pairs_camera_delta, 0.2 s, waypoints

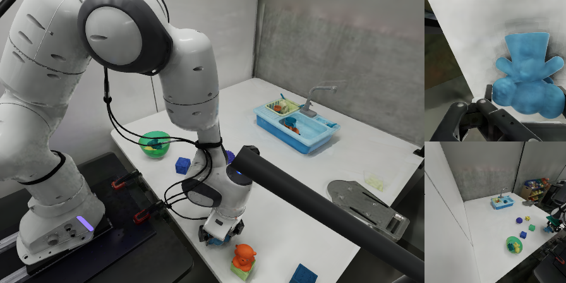R 17 336 757, -15 75 64, 96 -6 29, 76. Camera 752, 0 -78 -63

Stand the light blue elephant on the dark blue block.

position x=-1 y=-25 z=-20 rotation rx=+0.0 ry=+0.0 rz=+0.1 grip=-44
